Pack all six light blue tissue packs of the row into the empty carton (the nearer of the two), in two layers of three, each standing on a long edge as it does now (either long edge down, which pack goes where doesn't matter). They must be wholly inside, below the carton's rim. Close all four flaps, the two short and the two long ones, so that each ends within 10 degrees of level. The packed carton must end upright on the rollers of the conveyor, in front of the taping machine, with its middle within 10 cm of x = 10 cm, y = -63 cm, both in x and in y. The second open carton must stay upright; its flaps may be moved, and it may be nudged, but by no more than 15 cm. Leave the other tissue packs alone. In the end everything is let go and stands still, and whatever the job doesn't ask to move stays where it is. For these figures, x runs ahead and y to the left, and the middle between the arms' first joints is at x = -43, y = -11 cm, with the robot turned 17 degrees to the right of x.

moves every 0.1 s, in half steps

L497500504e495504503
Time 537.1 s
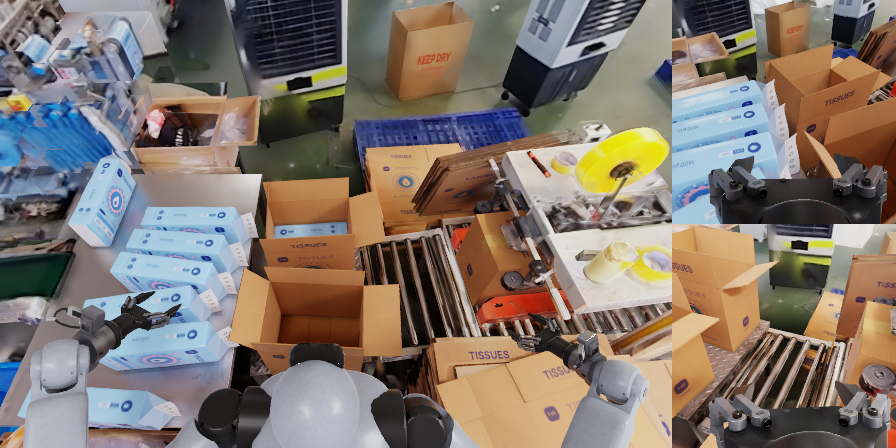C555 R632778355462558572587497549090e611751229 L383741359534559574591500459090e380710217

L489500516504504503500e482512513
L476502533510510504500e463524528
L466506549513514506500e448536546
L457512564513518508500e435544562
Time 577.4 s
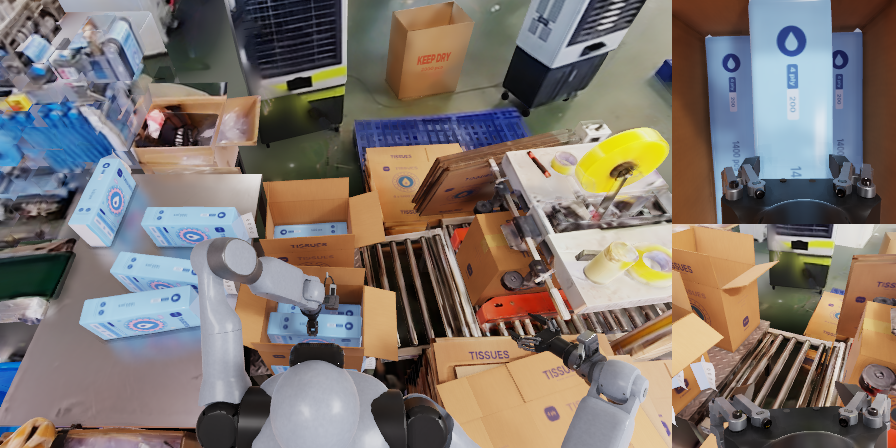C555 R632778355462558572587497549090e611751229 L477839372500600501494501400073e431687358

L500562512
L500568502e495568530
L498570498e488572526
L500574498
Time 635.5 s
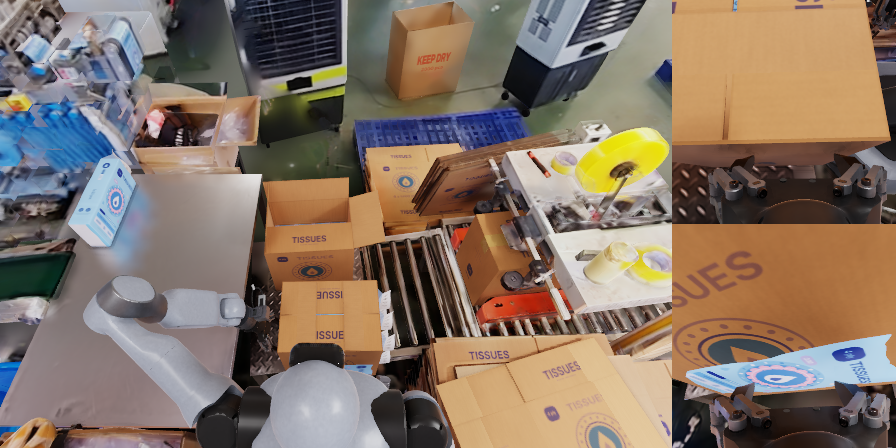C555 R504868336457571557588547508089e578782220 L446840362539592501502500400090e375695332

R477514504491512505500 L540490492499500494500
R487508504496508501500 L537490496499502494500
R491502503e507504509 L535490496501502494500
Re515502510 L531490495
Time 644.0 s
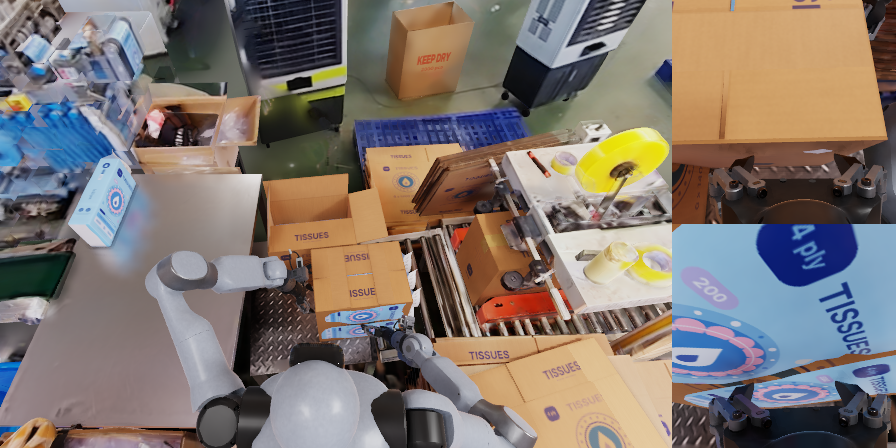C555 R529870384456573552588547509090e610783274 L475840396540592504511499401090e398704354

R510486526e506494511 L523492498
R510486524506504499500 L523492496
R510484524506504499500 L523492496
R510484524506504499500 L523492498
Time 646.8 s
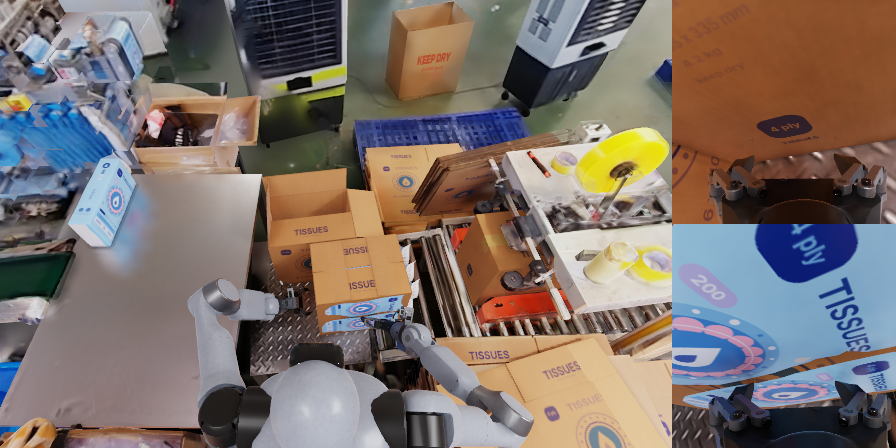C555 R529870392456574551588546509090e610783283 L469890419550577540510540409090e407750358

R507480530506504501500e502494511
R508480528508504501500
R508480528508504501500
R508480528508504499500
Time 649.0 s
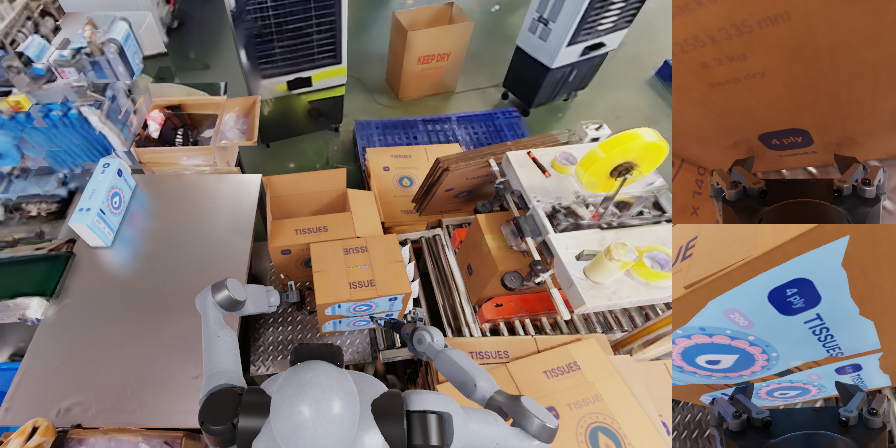C555 R538855387457572554588546509090e620768278 L473890419556578530512528405090e412751360

R516454450498498500500 L528488503
R513454447 L534486501499502496500
R513454447498496500500 L538486502499504494500
R511456445 L542486503501504494500e527494510
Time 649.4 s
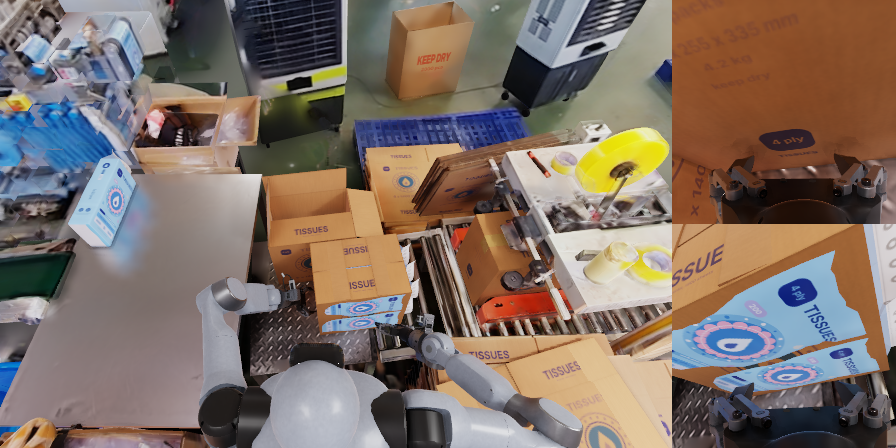C555 R542846377457573553588546509090e626752274 L473890419555578529512527405090e413750360

R511456447498498500500 L548486504501504492500e531496511
R509456445496496499500 L551486500501506492500
R509454445 L551486500499504492500
R509464457 L551486498499504492500
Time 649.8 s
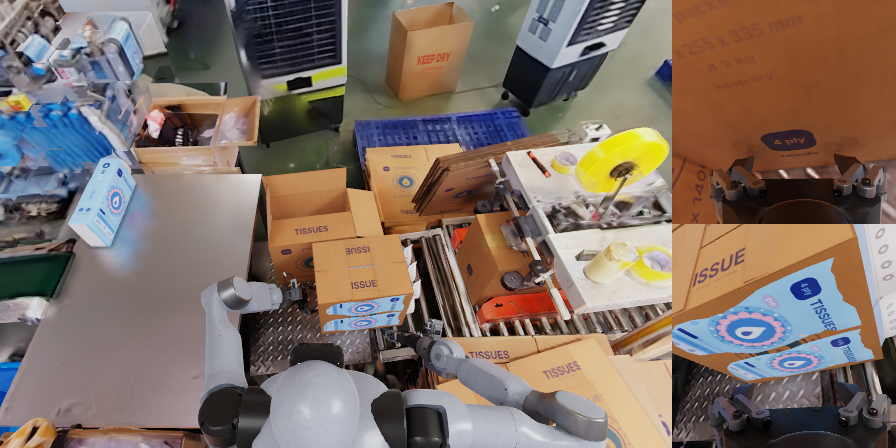C555 R545837368456573552588546509090e630732275 L475890420555578529512527404090e416750361

R501478466 L553488498499504492500
R497492479 L555488499499504492500
R496498487 L555488499502504490500
R497500493 L555486499502504490500
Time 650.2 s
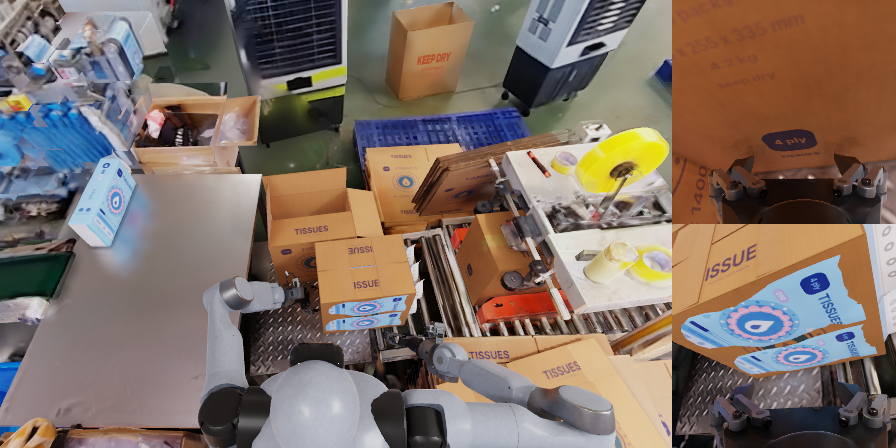C555 R546835365456574551588546510090e630725277 L478890421556577529511527404090e417751362

R497500495 L553488496499504492500
R497500495 L555486497499504492500
R497500495 L558482495502504490500
R497500495 L556482495502504490500
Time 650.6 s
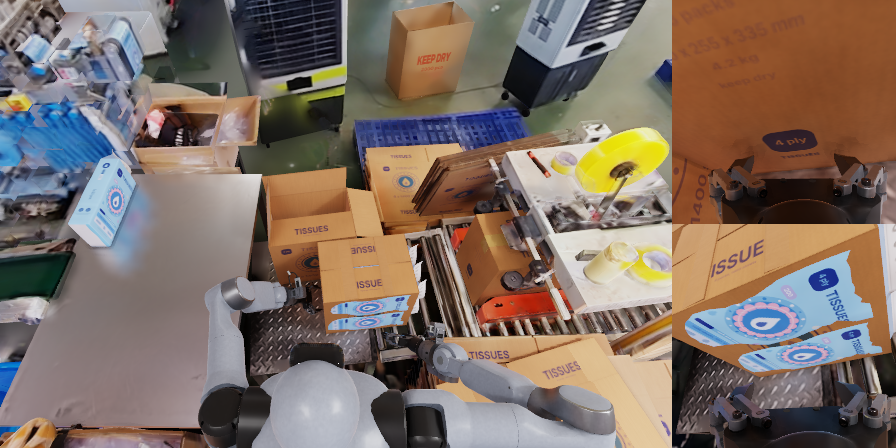C555 R545835365456574551588546510090e630724277 L481889421557577528511527404090e418751362

L556482493502504490500e521496505
L554482493501504492500e521494507
L552482494501504492500
L554480493499504492500
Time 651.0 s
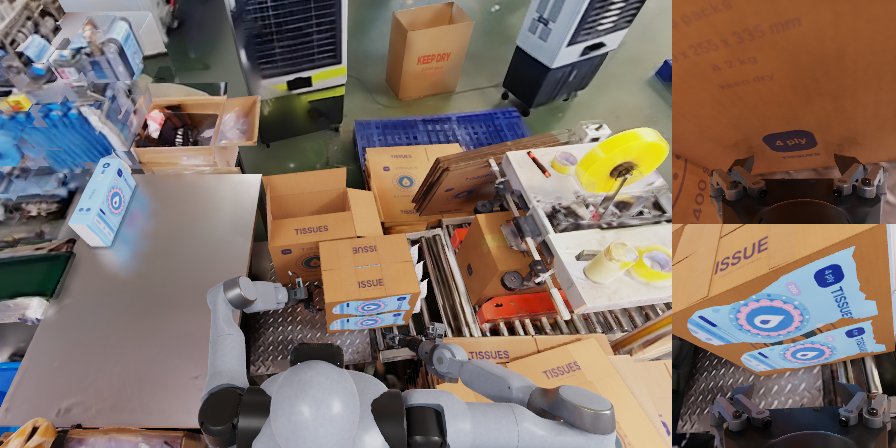C555 R545835364456574551588546510090e630724277 L482889421557577529512528405090e420751362

L556478493500504490500
L558476493502504490500
L562474494502506490500
L564474492500506488500
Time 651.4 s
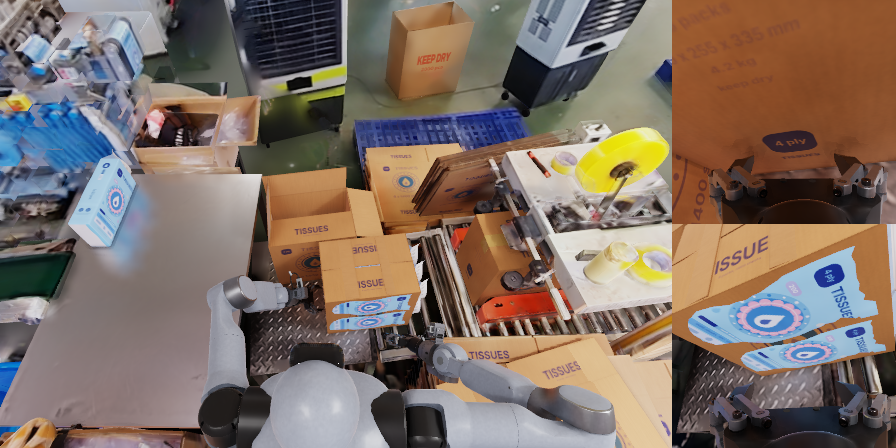C555 R545835364456574551588546510090e630724277 L482889421557577529511528405090e420750362

L568472493500506488500
L570470493502506488500
L574470494502506486500
L580472495502506486500
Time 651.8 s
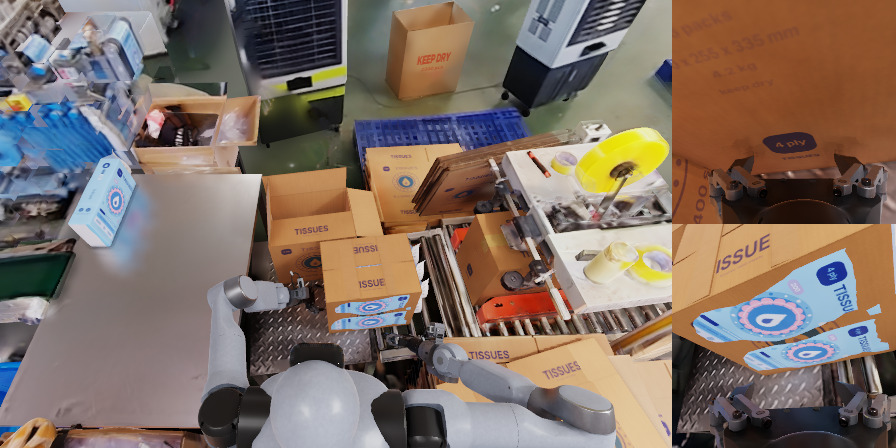C555 R545835364456574551588546510090e630724277 L485888421558576530511528405090e421750363

L580474495502506486500
L568482495502506490500
L549490498501504492500
L536496500
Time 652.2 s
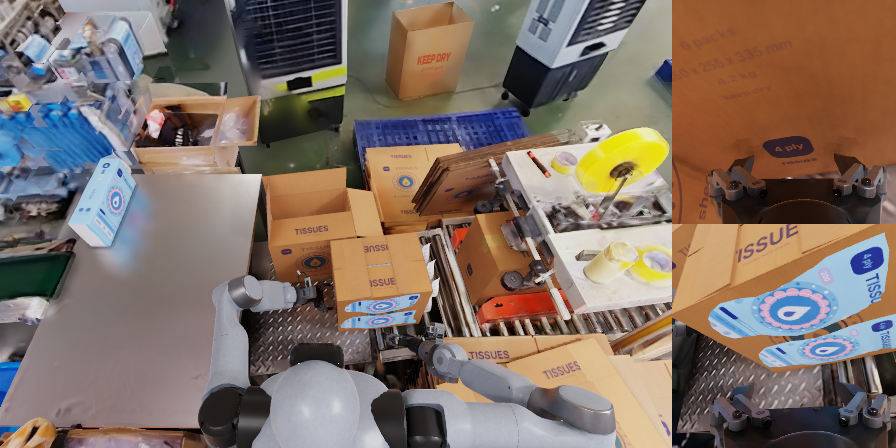C555 R545835364456574551588546510090e630724277 L494885422563572529510529405090e424751363

L533498499
L539496498501502494500
L545494497503504494500
L545494495503504494500
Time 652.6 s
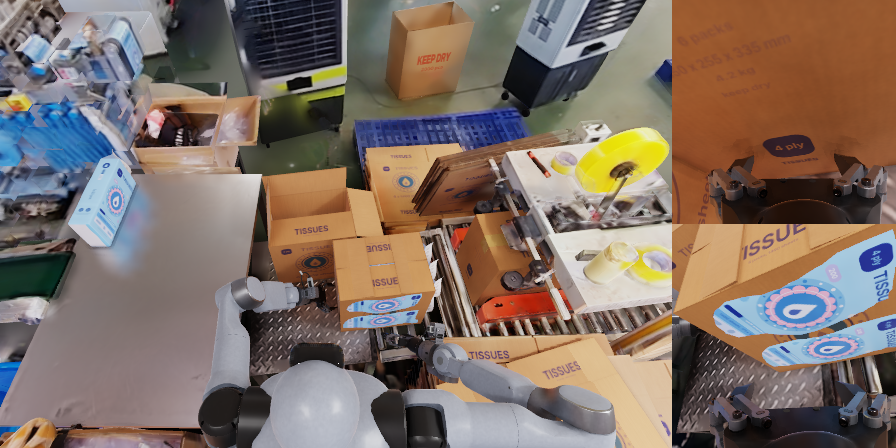C555 R545835364456574551588546510090e630724277 L497886422563572530511530405090e425752363

L545492497501504494500
L539490496501502494500
L535490494
L536490492
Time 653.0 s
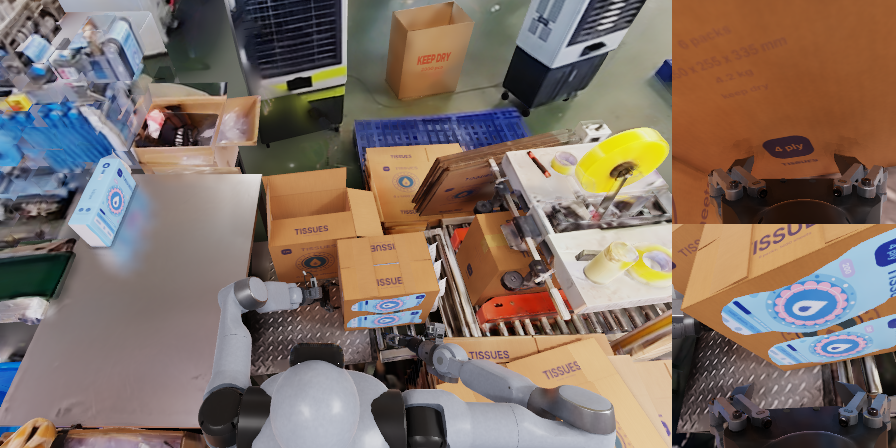C555 R545835364456574551588546510090e630724277 L501885423564571530511531406090e427753363

L536488492
L540484492
L544482493
L546480491499504494500
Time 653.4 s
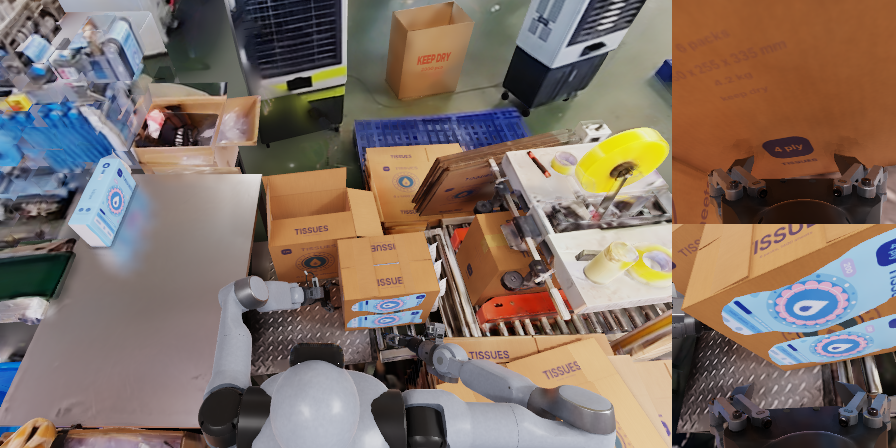C555 R545835364456574551588546510090e630724277 L501885423563572531510531406090e427752363

L550480492499504494500
L552478492499504492500e504502501
L556476493499504492500e504502501
L558474491500504490500
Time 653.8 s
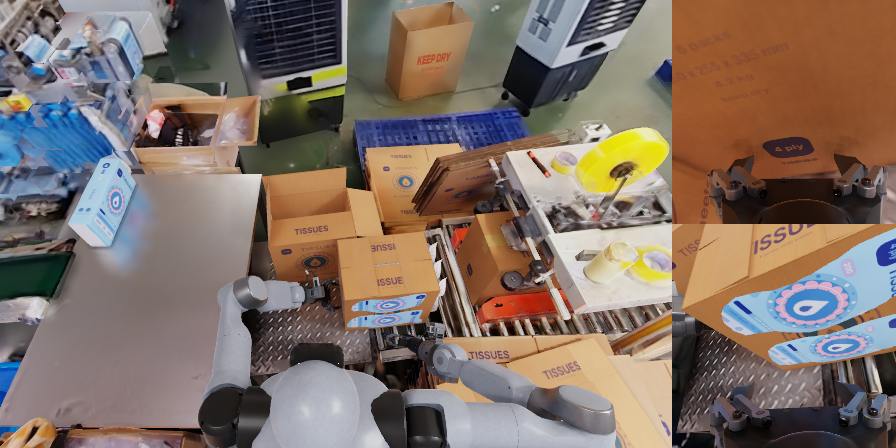C555 R545835364456574551588546510090e630724277 L501885423561573530510531405090e427752363

L562472492502504490500
L564470490502504490500
L567468489500504488500
L566468490500506488500
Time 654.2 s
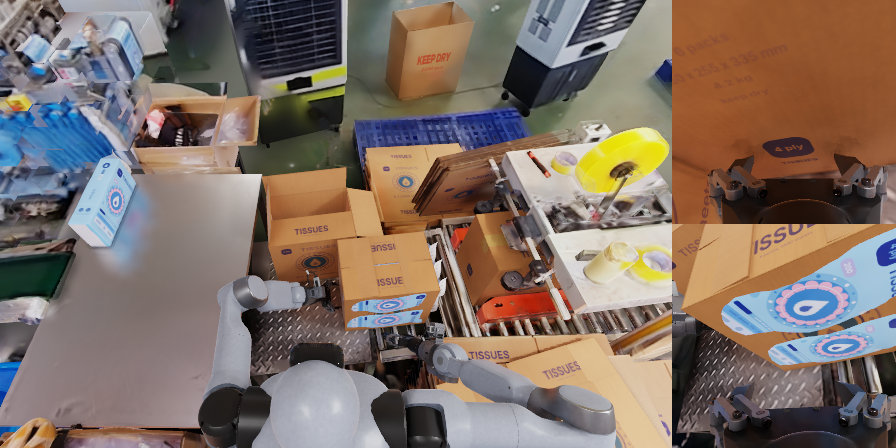C555 R545835364456574551588546510090e630724277 L501885423561573531510531405090e427751363

L566468490500506488500
L566470490500506488500
L566470490500504488500
L566470490500504488500
L566470490500506488500
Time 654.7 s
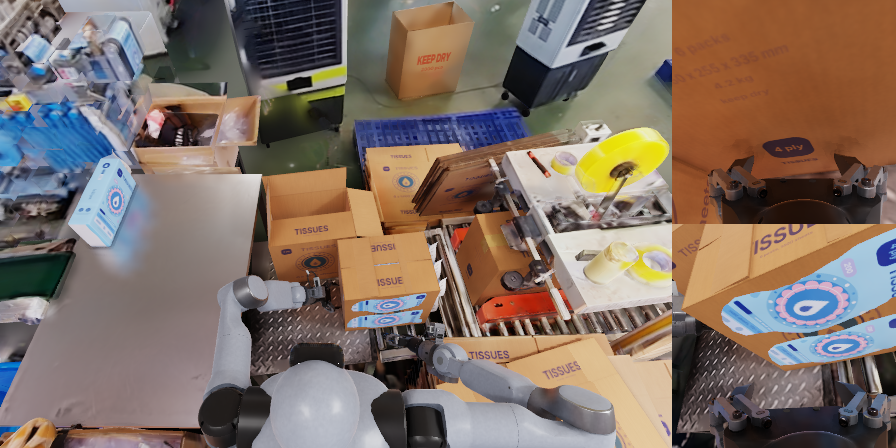C555 R545835364456574551588546510090e630724277 L501885423560574531510531405090e427751363

L566470490500506488500
L566468490500506488500
L566470490502506488500
L566470490502506488500
L570468491500506488500
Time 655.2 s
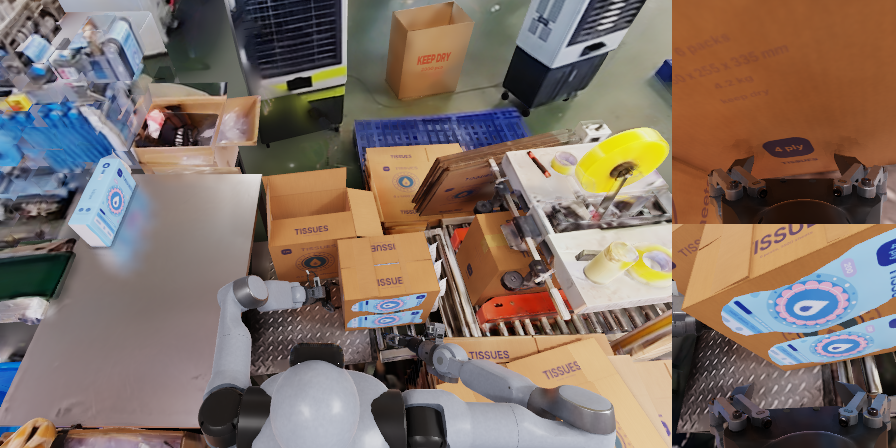C555 R545835364456574551588546510090e630724277 L501885423560574531510531405090e427751363

L573466489500506488500
L581466491500506488500
L586466492502506486500
L594466493502506486500
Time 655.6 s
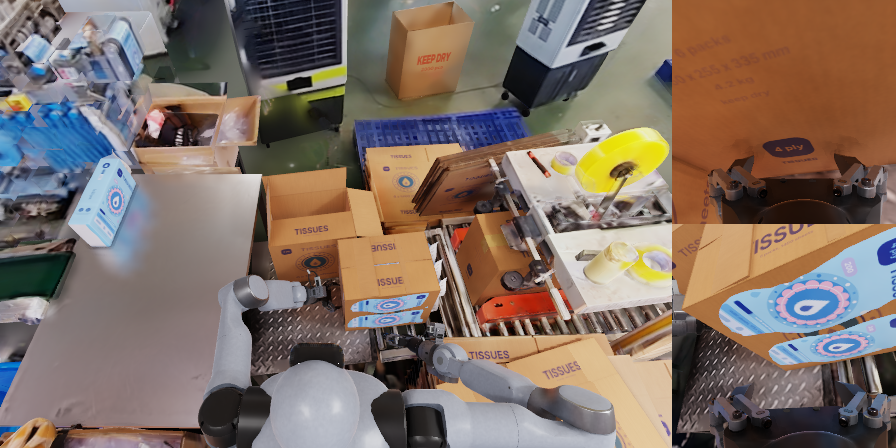C555 R545835364456574551588546510090e630724277 L503885423560574531510531405090e428751363

L599466492502506486500
L588472492500504488500
L556486495499502494500
L531496499
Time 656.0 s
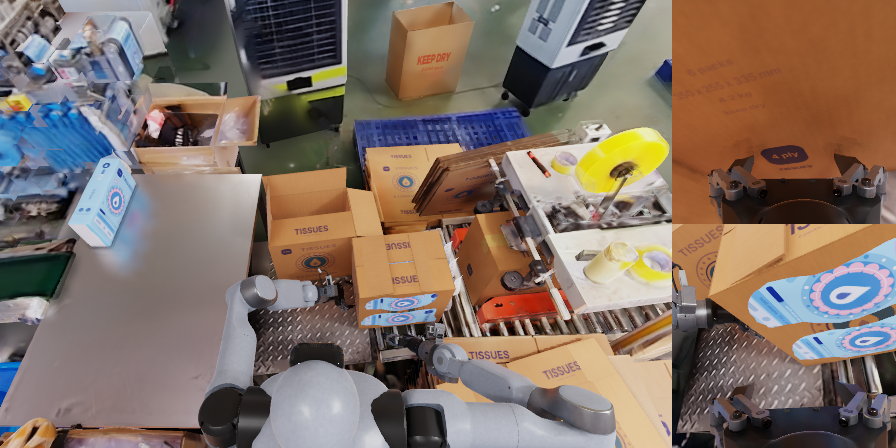C555 R545835364456574551588546510090e630724277 L516881422565570530510531405090e433752364

L524500500e503514496
L531500499e503516494
L536494500
L537492498
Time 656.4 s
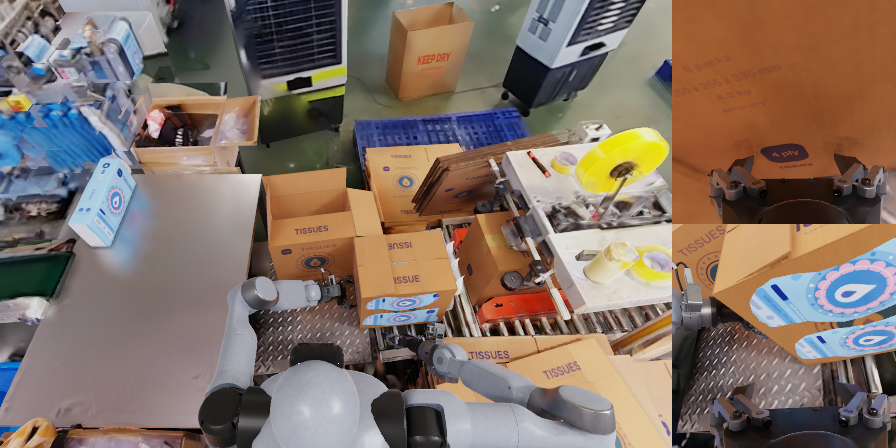C555 R545835364456574551588546510090e630724277 L519881423564571530510531405090e433754363

L537490496
L537488494
L537486494
L535486494
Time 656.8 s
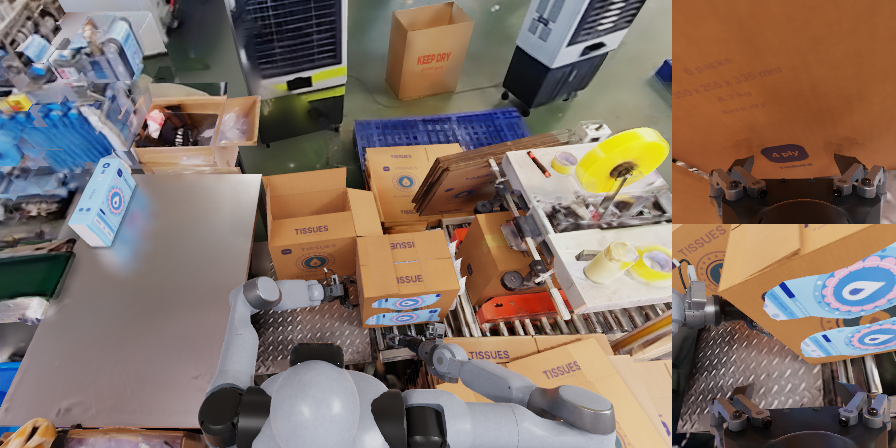C555 R545835364456574551588546510090e630724277 L521881423564571530510531405090e435754363

L542482493
L546480493499502494500
L548478492499502492500
L550476492501502492500
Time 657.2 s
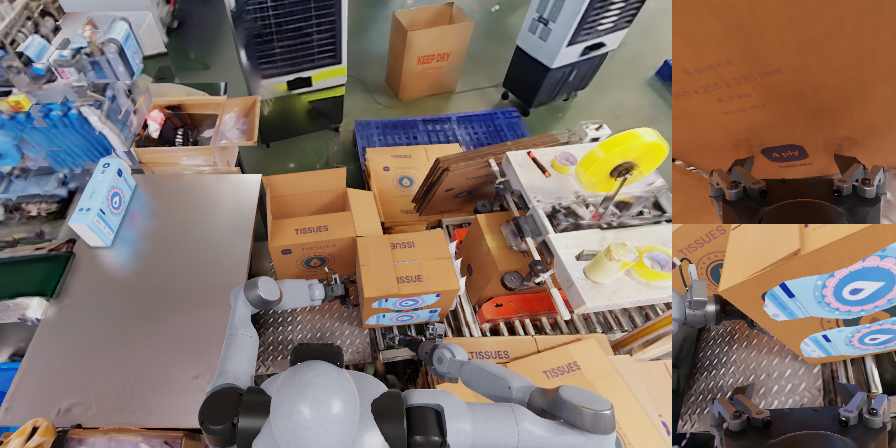C555 R545835364456574551588546510090e630724277 L521881423562572530510531405090e435753363

L554474493501502492500
L556472491499504492500e506504499
L560470492500504490500e506504499
L562468492500502488500
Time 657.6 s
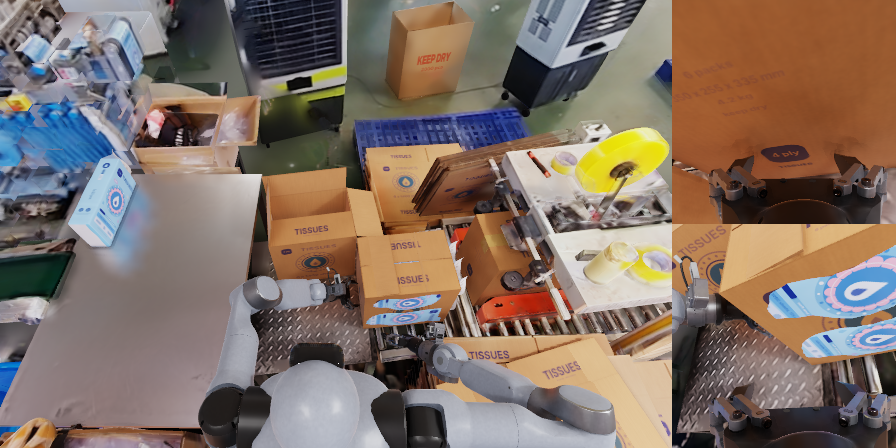C555 R545835364456574551588546510090e630724277 L522881423562573530509530405090e435754363

L562468492502502488500
L560468492502502490500
L562466492500502490500
L562466492500504490500
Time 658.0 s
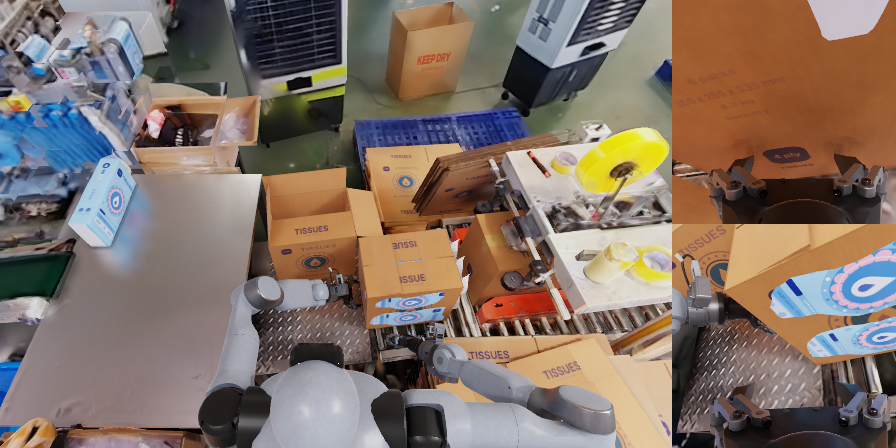C555 R545835364456574551588546510090e630724277 L525880423562572530511530405090e436753363

L558470493501504492500
L549480496501504494500
L543486499
L540490502
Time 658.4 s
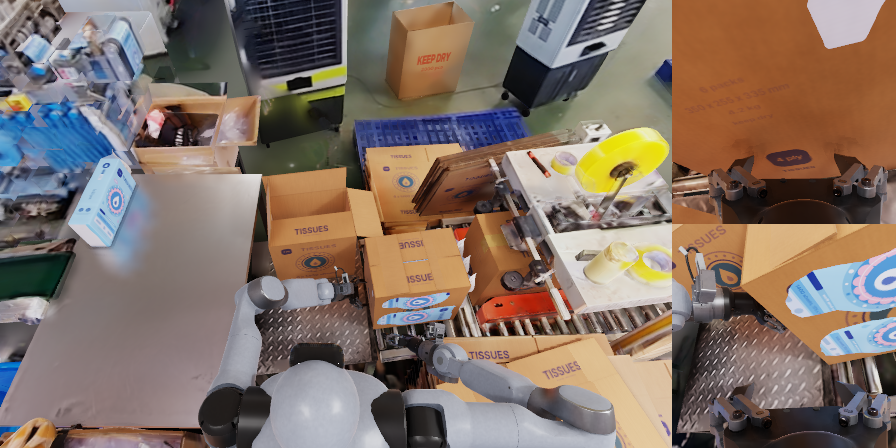C555 R545835364456574551588546510090e630724277 L531878423564571529510531405090e439754363

L538492500e511516496
L539492498e509516495
L537492498
L527494496
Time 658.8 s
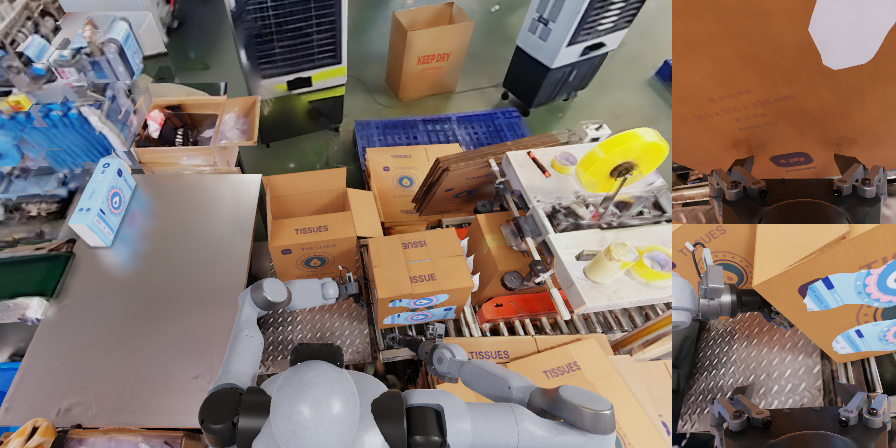C555 R545835364456574551588546510090e630724277 L536877423564571530510531405090e441756363

L519494497
L513494496
L513494496
L513494496
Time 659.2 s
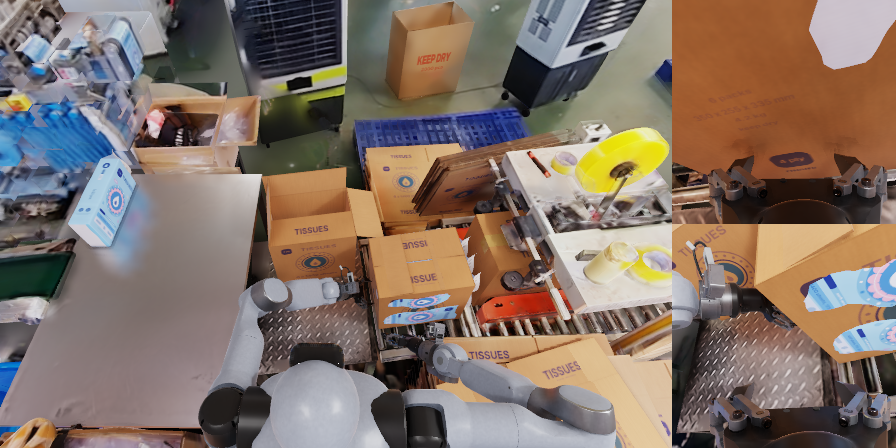C555 R545835364456574551588546510090e630724277 L536877423564570530510531405090e441756363

L513494496
L511496496
L511496496
L511496496
R500488510 L507486493
R501476518 L501476492
R501446541 L488454488
R501426555 L476438488
